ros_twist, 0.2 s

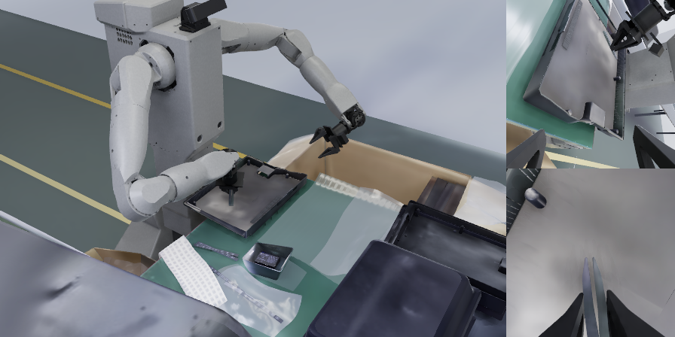R 219 10 49, -18 33 -93, 88 47 -1, 18. L 412 332 137, -40 -83 -40, -56 -13 82, 70. Camera 1219 -1352 1309, -45 69 -56, 83 55 0

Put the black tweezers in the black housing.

right_twist: {linear: {x: 0.002, y: 0.015, z: -0.021}, angular: {x: 0.02, y: -0.05, z: 0.00}}
right_gripper: {position: 0.015}
left_twist: {linear: {x: 0.000, y: 0.000, z: 0.000}, angular: {x: 0.00, y: 0.00, z: 0.00}}
left_gripper: {position: 0.072}
